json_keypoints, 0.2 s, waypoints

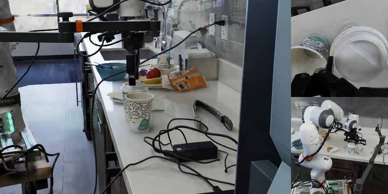R 383 -347 135, 1 -1 -100, 51 86 0, 85. Camera -111 -1482 424, 41 87 -26, 90 -43 -1
{"arm": {"points": [381.5, -345.8, 254.9, 356.0, -391.5, 134.9, 409.5, -301.5, 135.0]}}

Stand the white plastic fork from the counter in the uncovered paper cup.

{"arm": {"points": [417.1, -338.7, 291.1, 379.1, -380.2, 172.7, 430.3, -288.3, 170.8]}}
